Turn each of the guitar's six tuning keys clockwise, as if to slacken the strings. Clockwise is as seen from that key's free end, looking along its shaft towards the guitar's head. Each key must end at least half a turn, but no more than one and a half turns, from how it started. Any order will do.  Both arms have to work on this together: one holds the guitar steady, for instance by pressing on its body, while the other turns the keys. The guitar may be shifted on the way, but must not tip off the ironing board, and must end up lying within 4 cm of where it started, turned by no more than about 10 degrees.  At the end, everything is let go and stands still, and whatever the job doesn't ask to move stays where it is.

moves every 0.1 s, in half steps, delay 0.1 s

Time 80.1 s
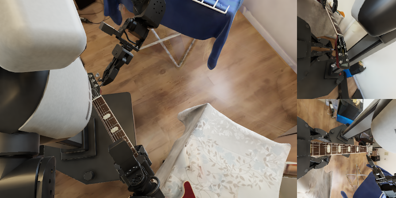C572 R481682259473587542584500554051e459584165 L452695327445540427460564565007e462612413

L504498499467498481494
L502498499469498480494
L501500498469498480494
L502498499467498481494
L501498498467498481494
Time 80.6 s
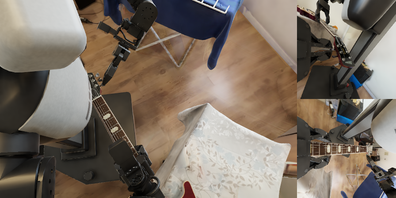C572 R481682259473587542584500554051e459584165 L452695327451526417474587542007e456618414

L501498498467498481494
L501498498467498481494
L501498498467498481494
L502498499482498489518
L502500499495498497518
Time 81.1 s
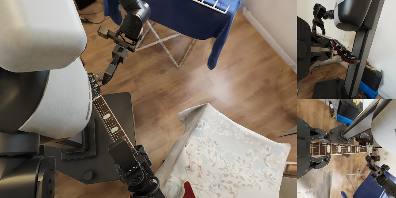C572 R481682259473587542584500554051e459584165 L452695326454511412489598518008e452621414

L502500499498500501515
L500498500500500500507
hold
hold
hold
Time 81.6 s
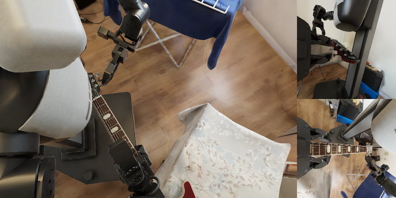C572 R481682259473587542584500554051e459584165 L452694326454511412489598518024e453620414

hold
L509500503513500509500
L517500509528500517500
L524502512532500518500
L520502511532500518500
L511502507532500518500
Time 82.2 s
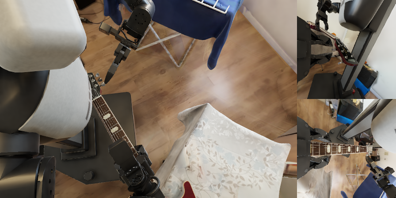C572 R481682259473587542584500554051e459584165 L455695328452524415475589539024e456618414

L504504507533500519500
L498506509533502519500
L497506509533502519500e532474495
L495506512533502519500e534468494
L490510515535502521500
